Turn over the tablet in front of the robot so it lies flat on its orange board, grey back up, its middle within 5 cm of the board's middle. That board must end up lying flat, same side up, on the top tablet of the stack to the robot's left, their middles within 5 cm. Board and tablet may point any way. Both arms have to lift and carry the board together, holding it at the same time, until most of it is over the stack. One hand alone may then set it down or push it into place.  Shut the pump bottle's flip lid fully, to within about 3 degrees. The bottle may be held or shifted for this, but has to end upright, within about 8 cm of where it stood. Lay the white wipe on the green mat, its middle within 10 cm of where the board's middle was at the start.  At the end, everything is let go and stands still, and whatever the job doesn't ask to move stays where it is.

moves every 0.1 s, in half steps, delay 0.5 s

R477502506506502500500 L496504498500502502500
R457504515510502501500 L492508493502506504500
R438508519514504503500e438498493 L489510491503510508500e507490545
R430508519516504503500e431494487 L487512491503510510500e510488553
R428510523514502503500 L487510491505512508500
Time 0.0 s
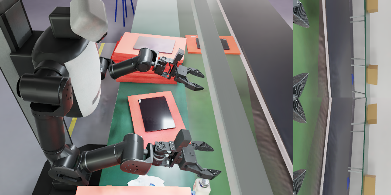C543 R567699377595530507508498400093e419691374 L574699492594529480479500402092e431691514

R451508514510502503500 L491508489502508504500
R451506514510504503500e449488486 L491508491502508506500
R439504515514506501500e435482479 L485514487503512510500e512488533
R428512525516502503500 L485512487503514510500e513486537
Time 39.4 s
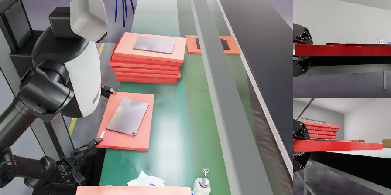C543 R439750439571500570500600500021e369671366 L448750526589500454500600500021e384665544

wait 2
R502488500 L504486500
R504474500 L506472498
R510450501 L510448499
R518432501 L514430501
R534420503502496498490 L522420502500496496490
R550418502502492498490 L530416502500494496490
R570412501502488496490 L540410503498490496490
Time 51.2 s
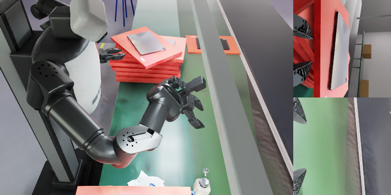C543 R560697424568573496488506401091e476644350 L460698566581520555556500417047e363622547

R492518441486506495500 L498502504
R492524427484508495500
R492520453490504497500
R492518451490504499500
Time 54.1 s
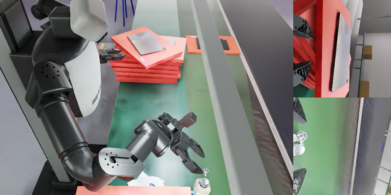C543 R556713377572557461472473408091e463646336 L460699568581521555557500418047e364622548

R511528493 L512494505
R504528494 L512494505
R500526494 L514494505
R498526494 L514494505
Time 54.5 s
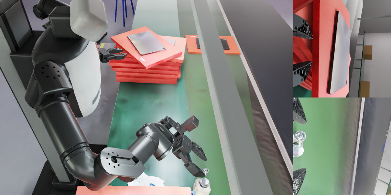C543 R558718376572557461472473408091e463647337 L463698569581521555557500418047e365622550

R498524496 L514494505
R498522496 L514494505
R499518492 L514494507
R497510486 L514494505
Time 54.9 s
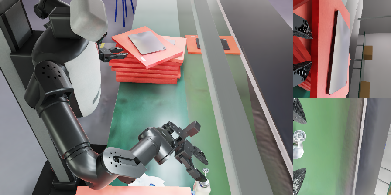C543 R560723374572557461472473408091e464649338 L464698570580521556557501418048e366622551

R495506484 L514494505
R496498480 L516494505
R495494484 L516494505
R497486486 L514494505
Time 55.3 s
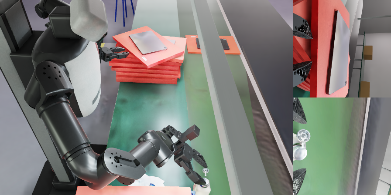C543 R560727373572557461472473408091e463651338 L466698571580521556557501418048e367622552

R499482488 L514494505
R501478490 L514494505
R501478490 L514494505
R501478488 L514494505
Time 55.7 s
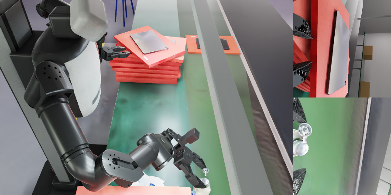C543 R559728370572557461472473408091e462650337 L468697572580521556557501418048e368622553

R499480486 L516494505
R499482484 L516494505
R499482482 L514494505e498504498
R499484482 L514494505e498504498
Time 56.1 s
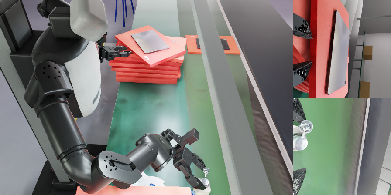C543 R558724368572558461473472408091e460648334 L469697574580521556557501418048e369622554

R497486482e485500489 L514494505
R498490480e485500489 L514494505
R496494478 L516494505
R496496478 L514492505
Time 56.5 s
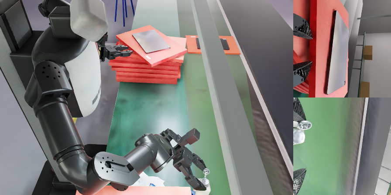C543 R557721365572557461472472408091e458646332 L471697575580521555557501418048e370622555

R498498480 L512492503
R499502486 L500490496
R499504492 L495488492
R498504494 L491490491
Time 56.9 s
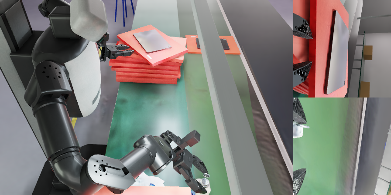C543 R557719361572558461472473408091e456645329 L473697576580521556557501418048e370623555

R499504492 L489492491
R499504490 L489492491
R499504490 L487494491
R498504494 L490496493
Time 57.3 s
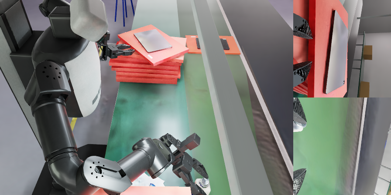C543 R556720358572557462473473408091e454644328 L473695575581521555556500417048e370622555

R500502496 L496498496
L498498496
hold
hold
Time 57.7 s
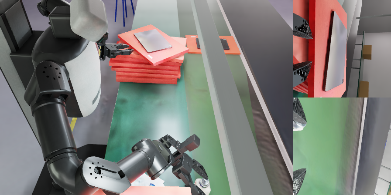C543 R556720357572557462473473408091e454644328 L471694574581521555556501417048e369621554

hold
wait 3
R500504500
R500508500
R498512502
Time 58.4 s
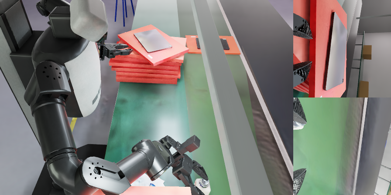C543 R556721356572557461472473408091e454644328 L471694574581521555556500417048e369620554

R498512502
R500512502
R500510502
R500510502
R500512502
R498514502
R496516502
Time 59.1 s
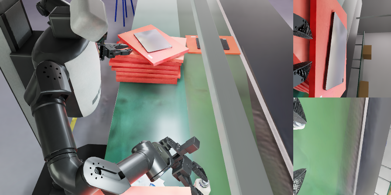C543 R556723356572557461472472408091e454645328 L471694574581521555556500417048e369620554

R500500500500500500500
R500500500
hold
hold
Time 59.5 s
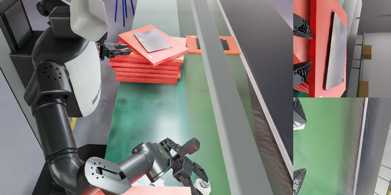C543 R557723356573556461472473408091e454646329 L471694574581521555556500417048e369620554

R498490504
R496478506 L498498500
R491456515 L496496498
R490440521502500500500 L494496496
R473456536507498509494 L492494495
R456476545509496513494 L490494495
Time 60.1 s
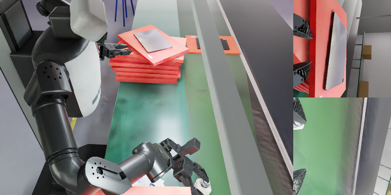C543 R557723356573557461472473408091e454645328 L471694574581521555556500417048e369620553

R467488534505496508495 L492496495
R465498531507498511490 L492496495
R451504538509498517492 L492496495
R446504546509496517494 L490494493
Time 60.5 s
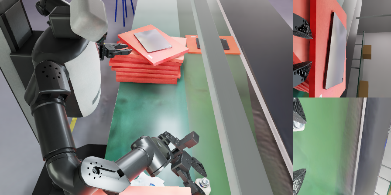C543 R553716360570560462473473408091e453642327 L470693573581521555556500417048e368619553

R448504544509496515490 L488494493
R446506544511496517492 L488494493
R446508544511496517493 L488494495
R446506544509496517489 L488494493
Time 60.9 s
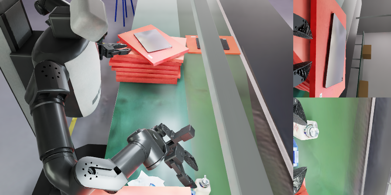C543 R543716368564569467478476406082e452640325 L468692572581521555556500417048e367618552

R444508546509496519491 L488494493
R446508546509496517494 L488494493
R446512544509496517491 L488494493
R443518542511496519493 L488494493
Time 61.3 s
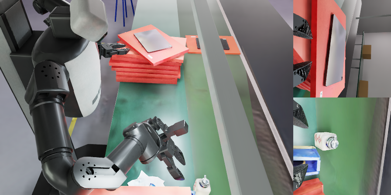C543 R532718376555579474483480404073e452640325 L466690570581520555556500417048e366616551

R449518536509496517495 L488494495
R456532525509498515495 L488494493
R457546515509498515500 L488494493
R459548507507498515500 L490494493
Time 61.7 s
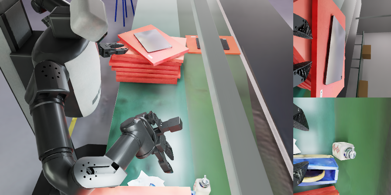C543 R518722386543588481488484402062e452640325 L464689568581520555556500417048e365614549

R470544498503498510500 L492494495
R478538494501498508500 L492496495
R483532493502500506500 L494498496
R488524495502500504500 L496498498
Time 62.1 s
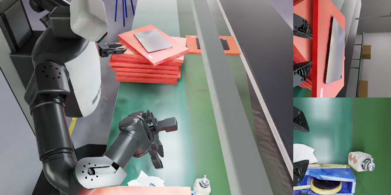C543 R510727391535593487491490401057e452642325 L462688567581520555556500417048e364613548

R490520495 L496498498
R492516495502500502500 L498498498
R492514497 L498498498
R494514496500500504500
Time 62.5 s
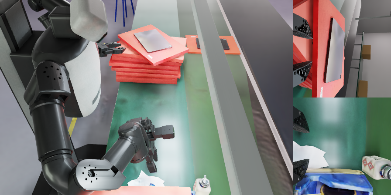C543 R505735391529595490493491401056e450643325 L460687566581521555557500418048e363611547

R492514497 L498498498
R494512500502500502500
R496508500
R498504498
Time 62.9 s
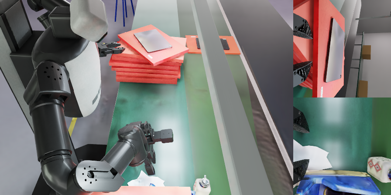C543 R504738390527596491493493400056e449644325 L460686566581521555557500418048e363611547

hold
hold
hold
hold
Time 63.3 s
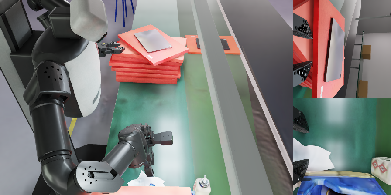C543 R503741390525596492494493400056e449644325 L460686566581521555557500418048e363610546

R490502495
R481502492
R461504487
R447504484
R441508483500494502500
R447508488500490502500
R468504494500494502500
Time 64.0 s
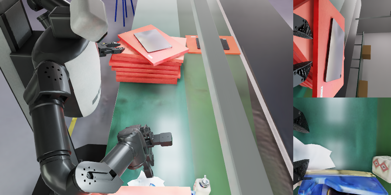C543 R501741388526596491494493400056e447644324 L460686566581521555557500418048e363610546

R474506496500488500500
R474506498502480500500
R476506498500486502500
R486504499500484500500
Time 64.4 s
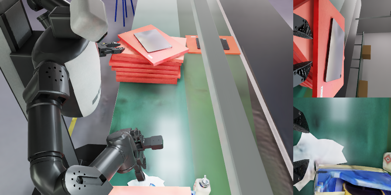C543 R491742385526596492497493400056e441642321 L460686566581521555557500417048e363610546

R486504503500478500500
R486504501500480500500
R488502503500480498500
R488502501500480500500
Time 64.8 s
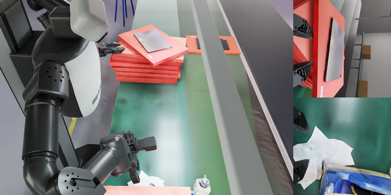C543 R486744384526596495506493400056e438640319 L460686566581521555557500417048e363610546

R486504501500480500500
R494502500500486498500
R494500502500494500500
hold
